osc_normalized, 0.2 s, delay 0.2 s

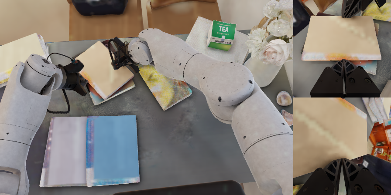R 577 94 34, 33 48 -81, 67 49 56, 0. L 482 221 35, 28 -36 -89, -79 -62 0, 0. Camera 96 25 881, 34 -3 -94, -9 -100 0

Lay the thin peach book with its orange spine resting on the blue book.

[0.002, -0.007, 0.161, -0.005, -0.005, 0.001, 1.00, -0.004, -0.001, 0.162, -0.003, 0.000, 0.007, 1.00]
